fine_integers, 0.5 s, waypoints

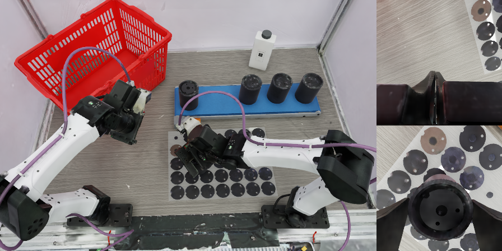R 174 -5 79, 44 44 -78, 71 -71 0, 87. L 197 196 170, 38 -14 -92, -35 -94 0, 0. Camera -201 4 945, 50 3 -87, 1 -100 -2
17417,-460,7874,-25386,-10527,-8897,8666,19658,19585,17036,29615,-5370,6215,0

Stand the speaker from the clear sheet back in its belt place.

17420,-459,7878,-25386,-10526,-8899,7464,19654,19593,17030,29615,-5388,6214,0
